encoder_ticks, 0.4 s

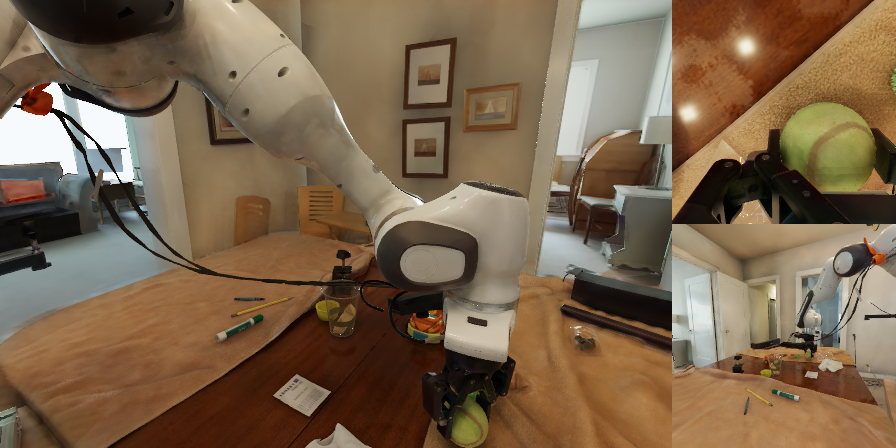R joints 4 42 -32 -104 31 137 66, 580 -281 39, 0 0 -100, 94 -34 0, 65. Camera 192 -445 445, 64 72 -27, 75 -66 -1
2088,2523,1682,866,2395,3604,2798,65

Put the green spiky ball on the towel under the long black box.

2091,2527,1680,868,2399,3607,2797,25
